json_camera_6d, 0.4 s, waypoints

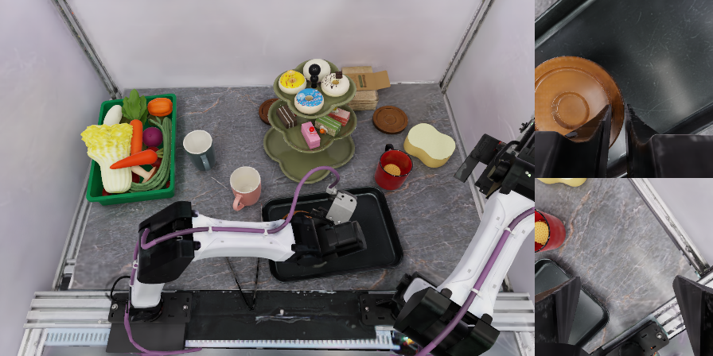R 466 17 760, 42 -9 90, 80 50 -33, 92. L 129 140 895, 26 -20 94, 89 43 -15, 12. Camera 940, -5 -50 -86
{"right": {"position": [0.466, 0.017, 0.760], "rotation": [0.423, -0.860, -0.286, 0.801, 0.502, -0.325], "gripper": 0.092}, "left": {"position": [0.129, 0.140, 0.895], "rotation": [0.374, -0.881, -0.291, 0.890, 0.429, -0.154], "gripper": 0.012}}

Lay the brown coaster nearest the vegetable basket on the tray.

{"right": {"position": [0.466, 0.017, 0.760], "rotation": [0.423, -0.860, -0.286, 0.801, 0.502, -0.325], "gripper": 0.093}, "left": {"position": [0.138, 0.147, 0.904], "rotation": [0.372, -0.872, -0.318, 0.896, 0.426, -0.122], "gripper": 0.000}}
